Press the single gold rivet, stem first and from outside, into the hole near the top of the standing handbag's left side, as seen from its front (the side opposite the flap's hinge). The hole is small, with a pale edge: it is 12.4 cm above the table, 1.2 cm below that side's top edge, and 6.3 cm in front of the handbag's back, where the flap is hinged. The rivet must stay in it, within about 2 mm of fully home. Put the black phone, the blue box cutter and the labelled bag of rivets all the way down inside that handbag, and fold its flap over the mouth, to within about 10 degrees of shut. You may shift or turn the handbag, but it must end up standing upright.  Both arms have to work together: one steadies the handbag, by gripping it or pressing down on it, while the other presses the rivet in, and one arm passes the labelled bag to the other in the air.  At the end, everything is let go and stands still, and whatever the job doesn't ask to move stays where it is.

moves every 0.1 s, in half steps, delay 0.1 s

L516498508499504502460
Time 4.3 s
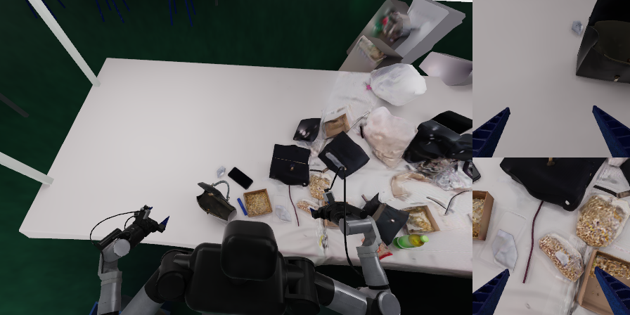C563 R613780325483582555595499531104e623721224 L405780317536558573589501455103e398728205

L530496515497508501460
L557492529496516503460
L574490540495522504470e460498552
L597488547495528506482e450494576
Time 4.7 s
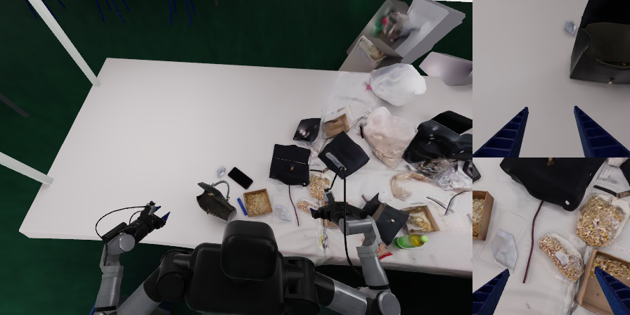C563 R613780325483582555595499531104e623721224 L413780321540561568586501449052e393726211

L605486554495530506494
L610484554493530505500
L609484556493530505500
L603486553495530506500
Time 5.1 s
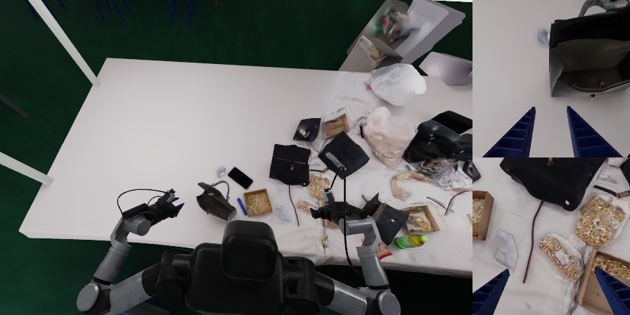C563 R613780325483582555595499531104e623721224 L431778331549566557575500434041e384723228

L595488551495528506500
L586492530495522504500
L578496511498514504500
L572504487498508504500
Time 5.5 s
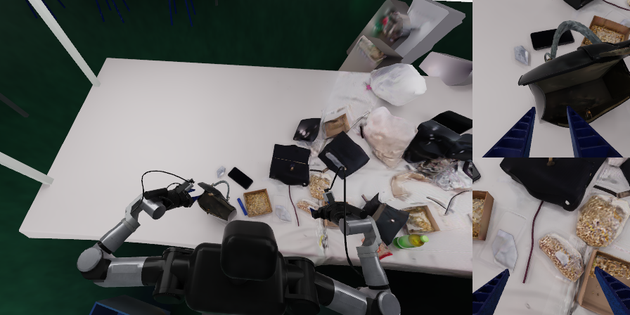C563 R613780325483582555595499531104e623721224 L453775340557570543561500421041e379714256

L566502473
L555498490
L546492510
L536486525
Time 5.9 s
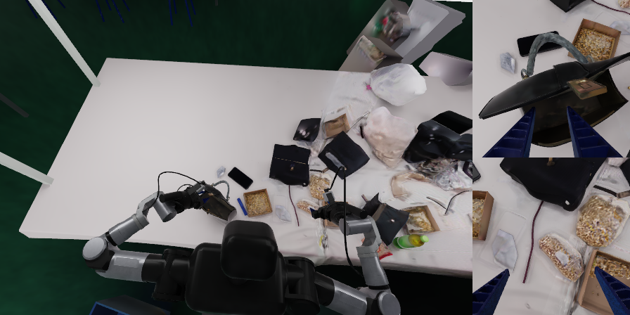C563 R613780325483582555595499531104e623721224 L464776338557571541559500419041e380714263

L528488528
L526490529
L526492529
L525494531
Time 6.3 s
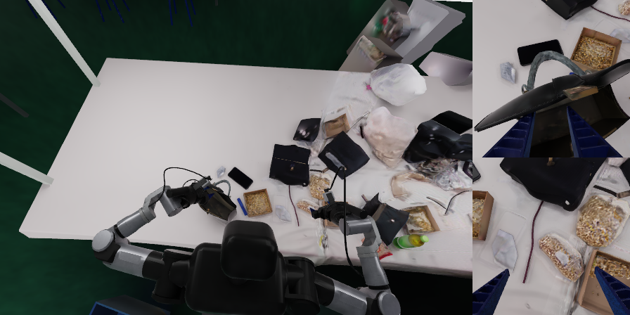C563 R613780325483582555595499531104e623721224 L471773344557571541559500419041e384721272

L527496532
L525500531
L526502529
L524506528
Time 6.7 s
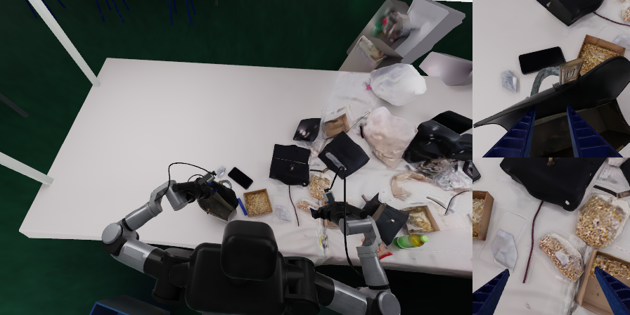C563 R613780325483582555595499531104e623721224 L476773350557571541559500419041e388726279

L522506527
L512504515
L504500505
hold
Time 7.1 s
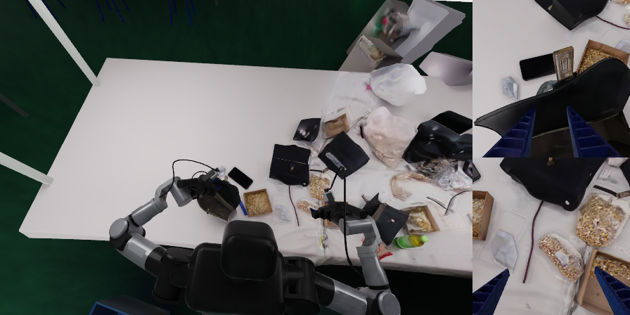C563 R613780325483582555595499531104e623721224 L480774354557571541559500419041e392729283

hold
L488502489499498502500
L476504481501496503500
L455512466503494508500
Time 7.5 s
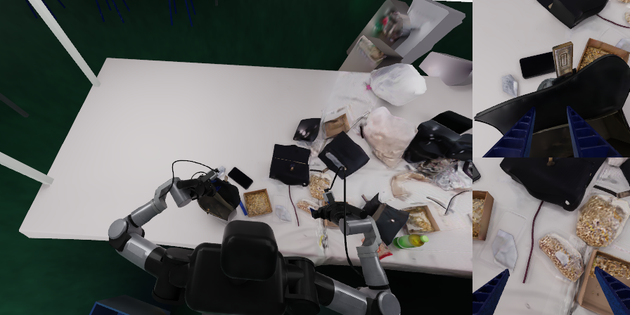C563 R613780325483582555595499531104e623721224 L478774352556571542560501420041e390728282

L440516454501492512500
L436536463501490516500
L433554477503486520500
L437568488501484521500
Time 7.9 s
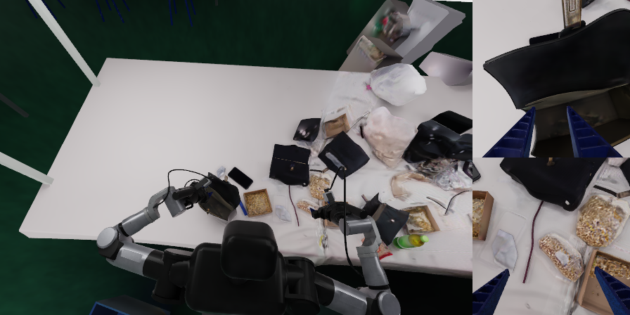C563 R613780325483582555595499531104e623721224 L467778346547575546564507423041e385724274

L441574497501486521500
L464566504499490515500
L480558508497492510500
L497546519500496504486
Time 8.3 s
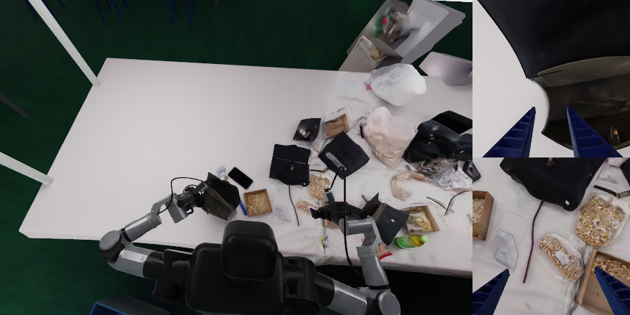C563 R613780325483582555595499531104e623721224 L455794346530580552570518431041e386730270

L507542522499498502485
L511536522500500500492
L511530519
L505516512
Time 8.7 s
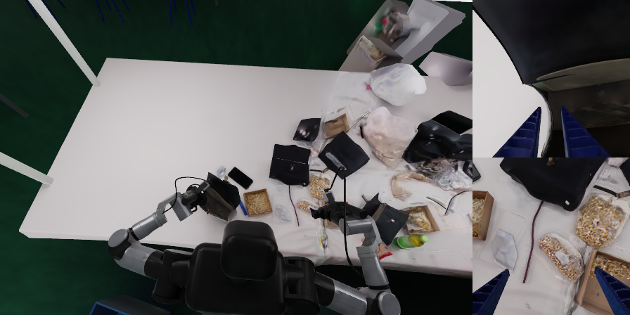C563 R613780325483582555595499531104e623721224 L457802351529580552570519432027e389737272

L503504504
L500500500
hold
hold
L497500496500500500487
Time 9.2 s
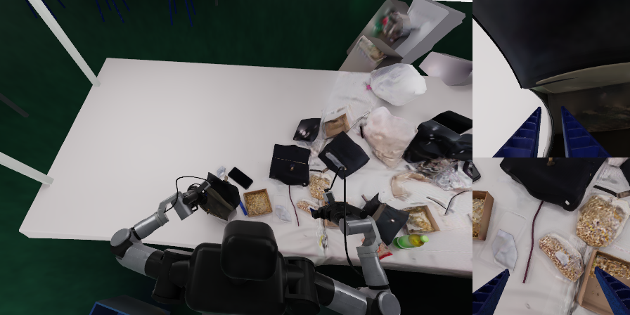C563 R613780325483582555595499531104e623721224 L457803351529580552570519432027e390739272

L495500493500500500487
L496500495500500500479
L498500499500500500485
L501502498500500500493
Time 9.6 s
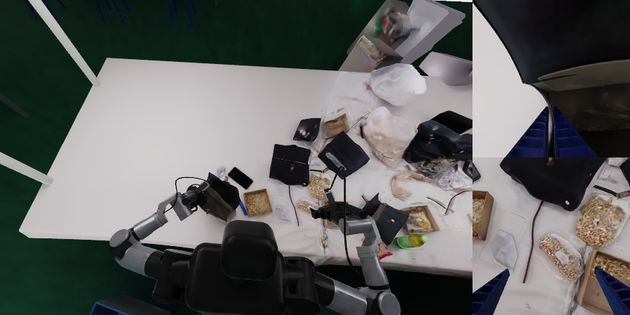C563 R613780325483582555595499531104e623721224 L456803351529580552570519432008e390738272

L501502498498500499494
L501502498498500499494
L501502498500500500494
L489500495500494500494
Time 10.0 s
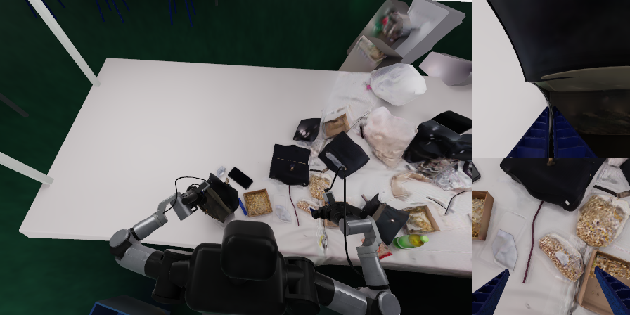C563 R613780325483582555595499531104e623721224 L456803351529580552570519432007e390738271

L478500491498488499494
L461498489500482500494
L447498489502476501495
L444498487501476503495
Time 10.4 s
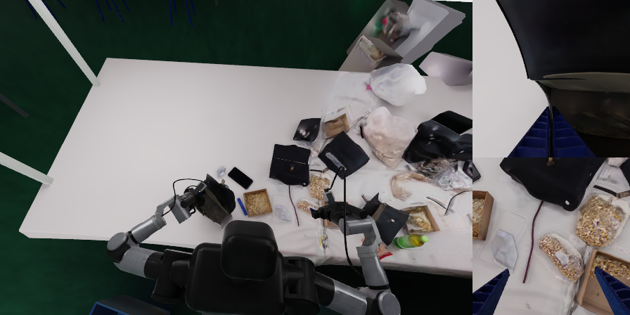C563 R613780325483582555595499531104e623721224 L451803349524580555577518439006e388738268

L442498486499476502495
L439498487500478500496
L438498489502478501496
L439498487501478503496
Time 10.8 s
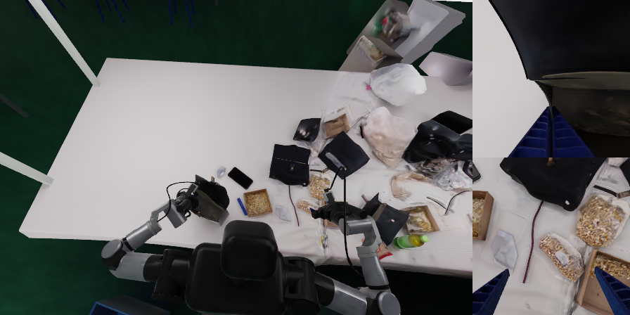C563 R613780325483582555595499531104e623721224 L440803346514580558587518453005e386736261

L442498486499480502496
L441498488501482503496
L441498488501482503496
L454498490500486500496
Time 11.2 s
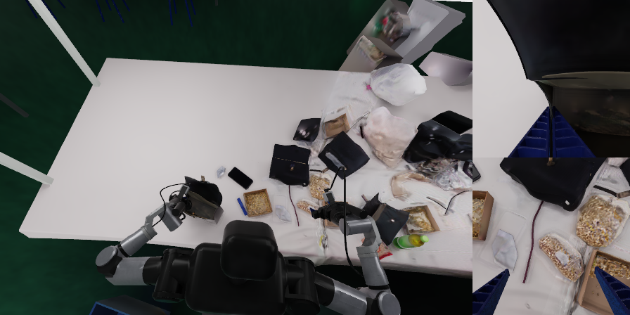C563 R613780325483582555595499531104e623721224 L428803343506581559592518466005e384733254

L463498493500490500496
L479498498
L488498501
L495498502
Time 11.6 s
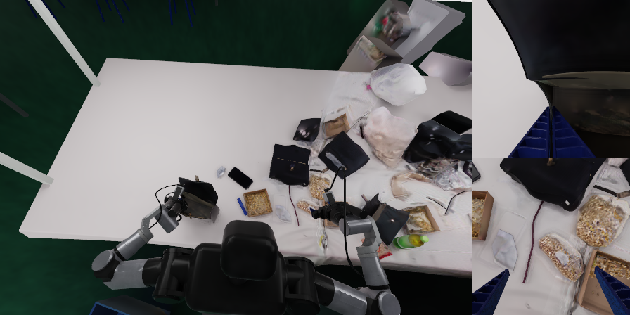C563 R613780325483582555595499531104e623721224 L423803341503581559594518471005e383731251

L495498502
L496498503
L496498503
L496498503
L496498503
L496498503
hold
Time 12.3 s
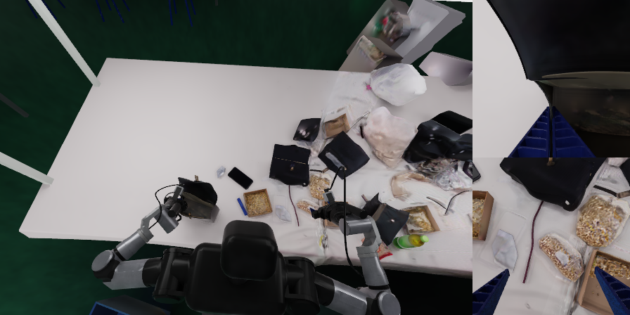C563 R613780325483582555595499531104e623721224 L422803341502581559594518472005e383731251

hold
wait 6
L506500501500500504496
L510500503497500510496
L516500504498500508496
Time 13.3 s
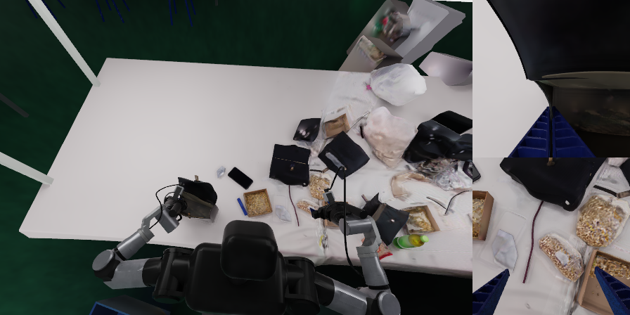C563 R613780325483582555595499531104e623721224 L422803341499581559594521472005e383732252

L515500506498500508496
L511500501498502504518
L507500499498502499518
L499502497498500499513
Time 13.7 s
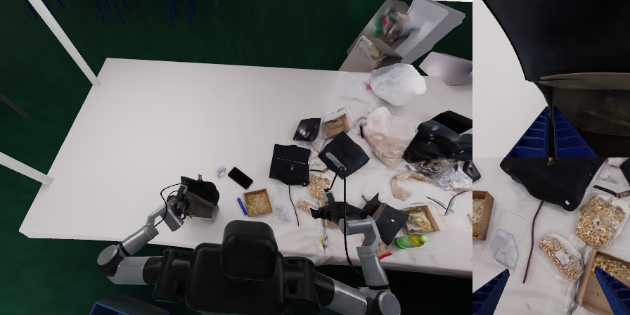C563 R613780325483582555595499531104e623721224 L424802342496581558593525471014e384735256

L497504496
L497504496
L499504497
L499504497
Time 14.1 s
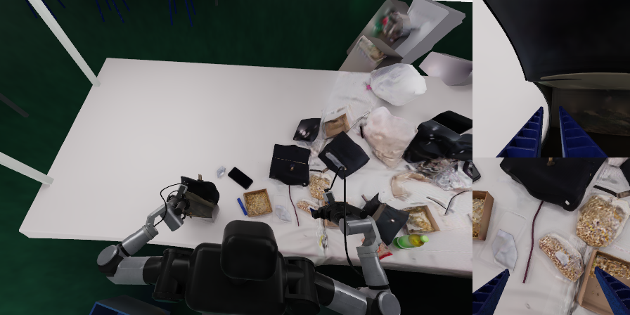C563 R613780325483582555595499531104e623721224 L424802342497581558593524471022e384735256

L501488489
L502472479
L507456470498494499500
L509452464495488497500
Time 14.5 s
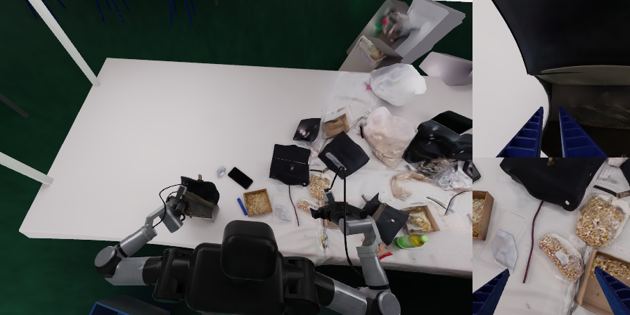C563 R613780325483582555595499531104e623721224 L424800340496582557593524471022e383733255

L517462475487476491508
L521474486480464487508
L529476492477456484505
L530478490473452482500
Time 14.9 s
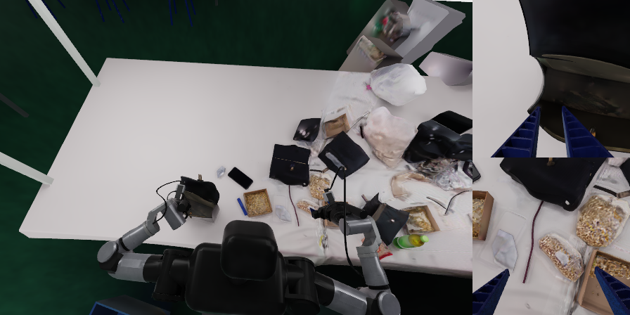C563 R613780325483582555595499531104e623721224 L427793333491588547598516487029e384733261

L531476491473450482500e526496581
L530476490473448482500e522480572
L528476490474452485500
L536480487473454482500
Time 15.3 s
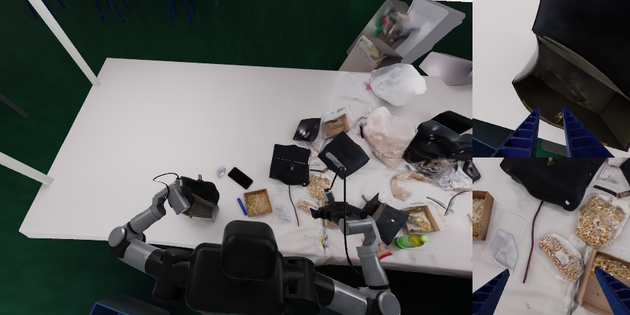C563 R613780325483582555595499531104e623721224 L433789329491597523597504523030e390735277

L560482479478466486500e517466554
L577482477484476492500e523466557
L600484468491492495500
L615488464495500497500
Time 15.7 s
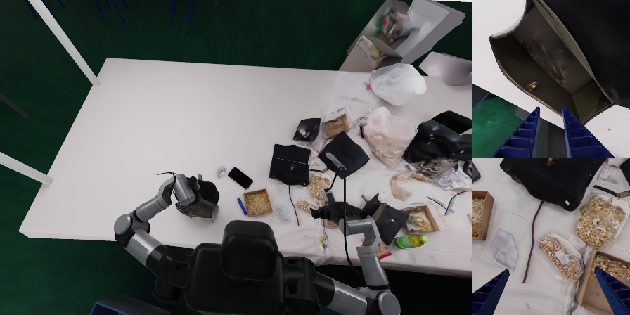C563 R613780325483582555595499531104e623721224 L448785324498600504587500550030e397730290

L624492464496506498500
L624494473496508498500e583490571
L623504496497508496500e592494565
L621512517500506496500
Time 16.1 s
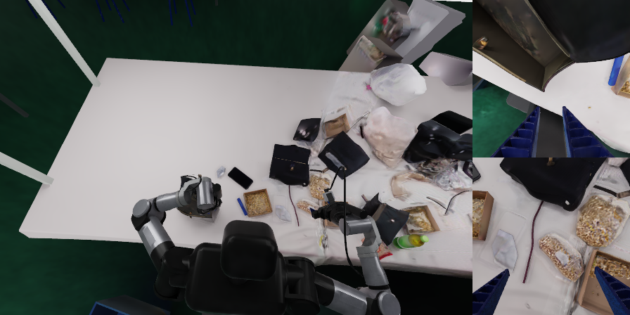C563 R613780325483582555595499531104e623721224 L474784318500600501588500548030e413730304

L611526543500504496500
L600534563498504495500
L584546577498500495500e574482527
L577554582500500496500e572478521
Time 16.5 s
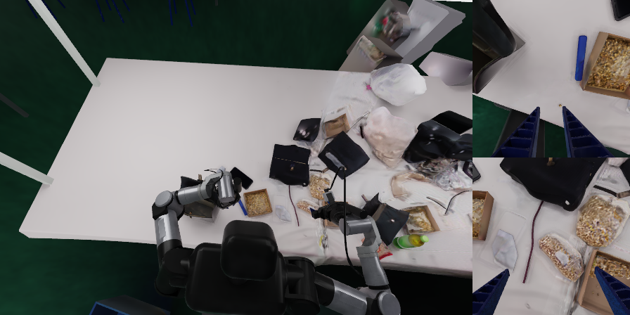C563 R613780325483582555595499531104e623721224 L497790327505600500590495544030e432732312

L556576576
L546594564499500497500
L522602545
L505602530
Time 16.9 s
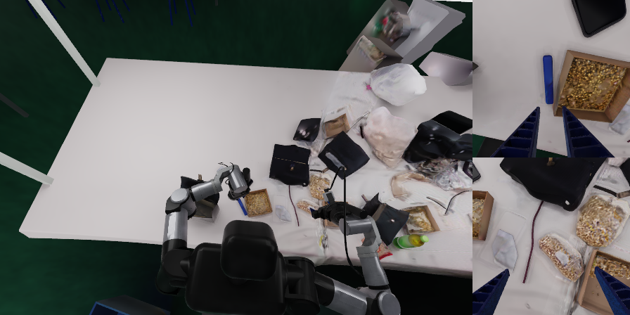C563 R613780325483582555595499531104e623721224 L510806342508600501590492542030e446733314

L498578513
L495552506
L498524504
L498508499
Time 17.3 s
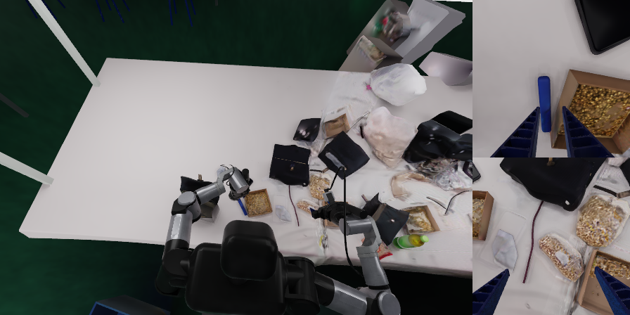C563 R613780325483582555595499531104e623721224 L510820345508600500590493543030e451738312

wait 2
L500504500
L499506502
L497508501
L496508500
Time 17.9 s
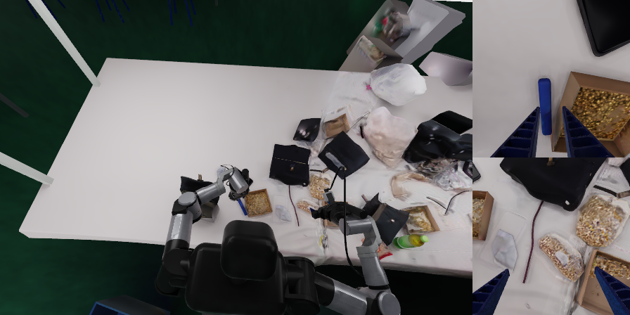C563 R613780325483582555595499531104e623721224 L510821346508600500590493543030e451738311

L496508498
L498506499
L497506501
L497508501
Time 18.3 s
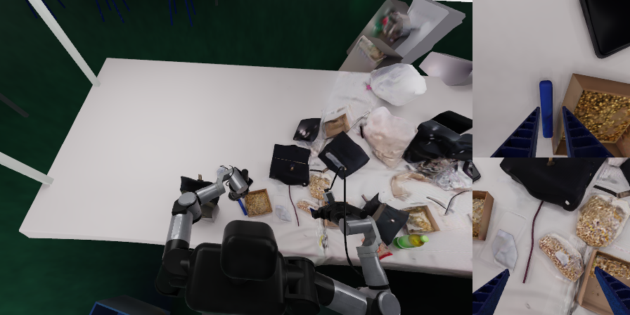C563 R613780325483582555595499531104e623721224 L509822346508600500590493543030e451739311

L497508501
L498508499
L496508498
L496506498
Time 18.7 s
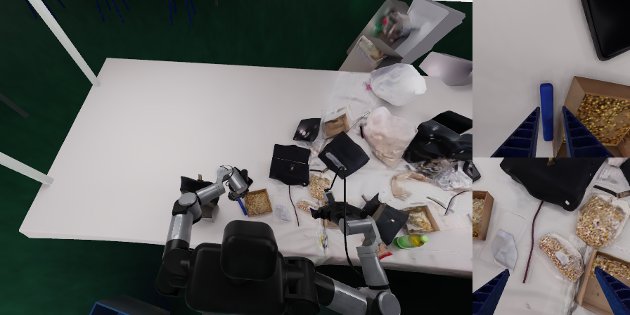C563 R613780325483582555595499531104e623721224 L509823346508600500590493543030e451739311

L497506501
L497506501
L497508501
L498508499
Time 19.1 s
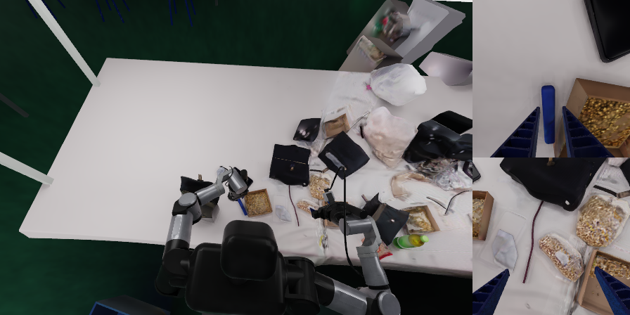C563 R613780325483582555595499531104e623721224 L508825346508600500590493543030e451739311

L498508499
L498506499
L498506499
L498506499
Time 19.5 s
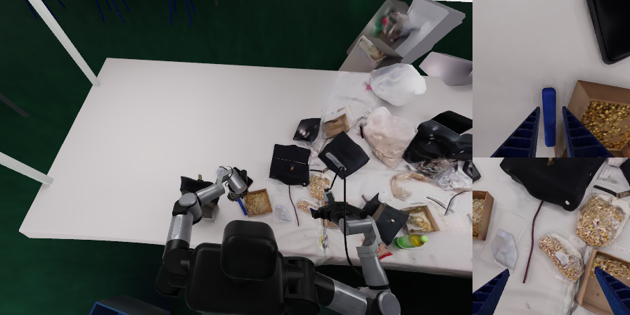C563 R613780325483582555595499531104e623721224 L508826346508600500590493543030e451740310

L500508500
L500508500
L498508499
L498506499
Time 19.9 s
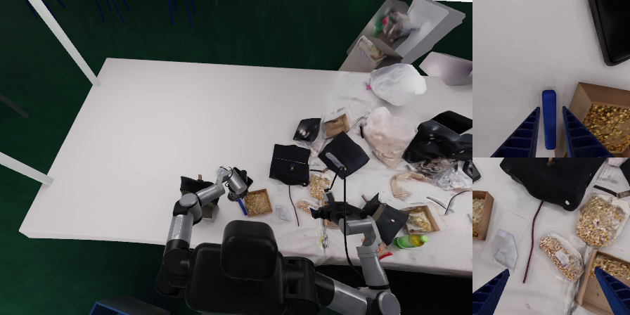C563 R613780325483582555595499531104e623721224 L508827346508600500590493543030e452740310

L501506498
L501508498
L501510498
L498508499
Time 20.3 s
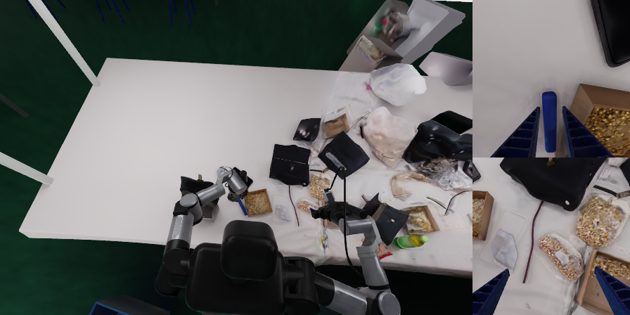C563 R613780325483582555595499531104e623721224 L508828346508600500590493543030e452741310

L498508499
L498508499
L500506500
L500506500
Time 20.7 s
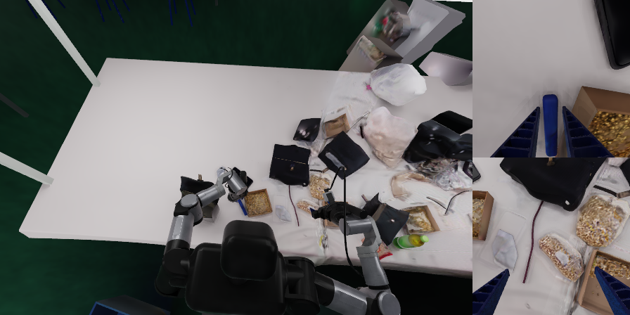C563 R613780325483582555595499531104e623721224 L508830346508600500590493543030e453741310

L500506500e503492504
L501504498e500492504
L498502504
L499506502
